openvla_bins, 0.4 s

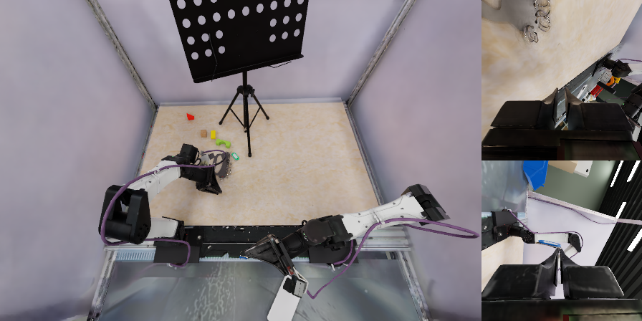R 27 262 540, -89 43 -16, 6 -25 -97, 3. L -98 127 829, 70 35 63, 72 -30 -63, 13. Camera 860, -4 -48 -87

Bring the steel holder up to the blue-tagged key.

128 128 128 128 128 128 0 128 126 134 128 126 128 36
